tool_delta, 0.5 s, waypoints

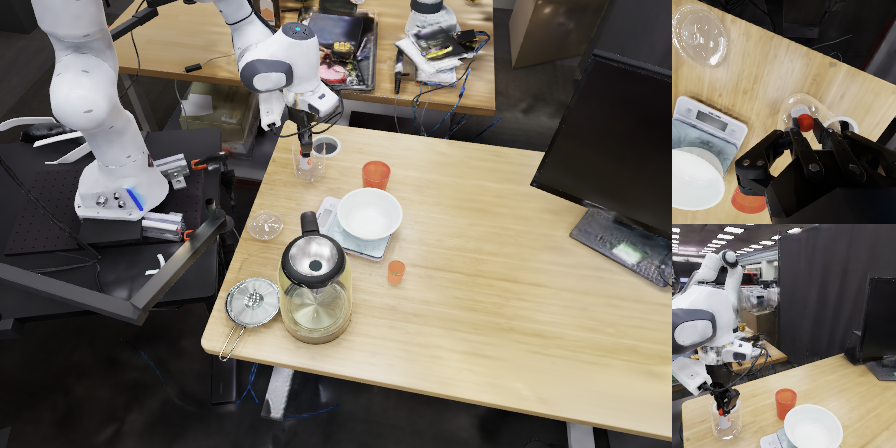R -76 886 925, 0 100 1, -15 -1 99, 28. Camera 974, 0 79 61, 100 -1 0

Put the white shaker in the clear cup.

R492502517500500499476
